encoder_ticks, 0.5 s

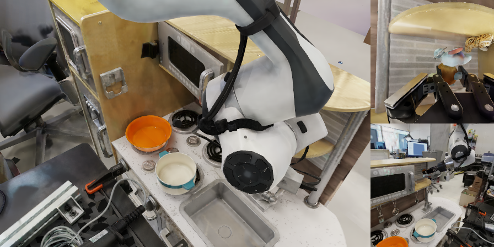R joints 20 33 -35 -121 131 125 -142, 705 -66 329, 84 37 -39, -40 91 0, 35. Camera 211 -333 777, 43 58 -69, 81 -59 0
2277,2420,1645,677,3544,3474,437,35

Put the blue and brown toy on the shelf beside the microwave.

2281,2478,1658,749,3570,3511,466,0
